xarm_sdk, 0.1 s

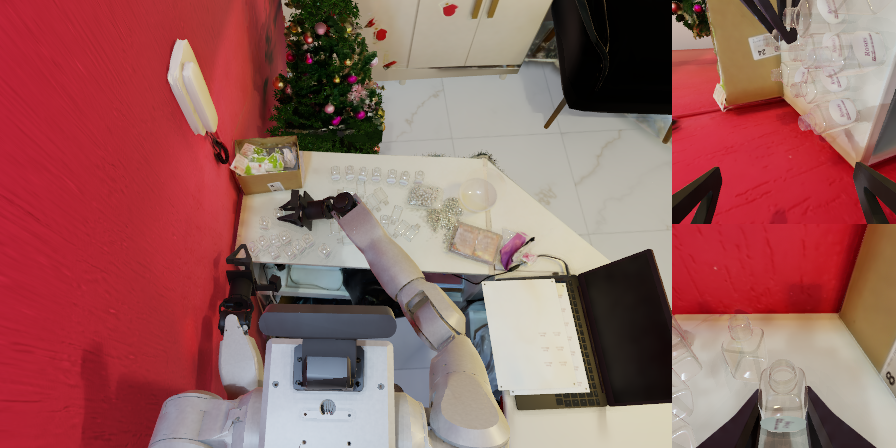R 613 182 31, 2 94 -35, 100 -2 -1, 28. L 444 260 100, 92 4 -39, -39 -1 -92, 90. Camera 20 -21 1372, 39 3 -92, 4 -100 -1
right.set_servo_cartesian([613.3, 182.2, 30.8, -178.4, -69.5, 87.1])
right.set_gripper_position(269)
left.set_servo_cartesian([443.6, 260.5, 100.0, -113.0, 0.3, -87.7])
left.set_gripper_position(846)

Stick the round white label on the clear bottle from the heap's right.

right.set_servo_cartesian([614.3, 183.2, 27.3, -179.2, -69.3, 87.9])
right.set_gripper_position(243)
left.set_gripper_position(845)
